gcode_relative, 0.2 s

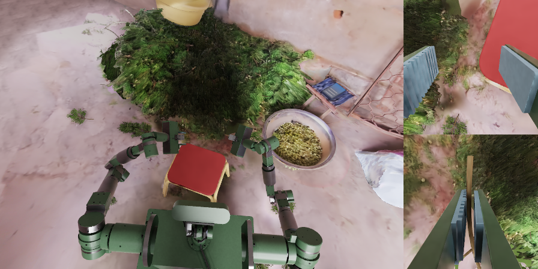R 578 -142 328, 64 35 -69, 77 -24 59, 7. L 512 116 377, 48 -43 -77, -87 -11 -48, 55. Camera -128 -4 1405, 55 2 -84, 7 -100 2

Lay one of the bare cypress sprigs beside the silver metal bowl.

T1 G91 G1 X-8.5 Y-39.1 Z-43.4 A1.3 B9.0 C-6.2 S0.0
T2 G91 G1 X-12.1 Y52.7 Z-25.1 A1.2 B9.1 C6.9 S54.9
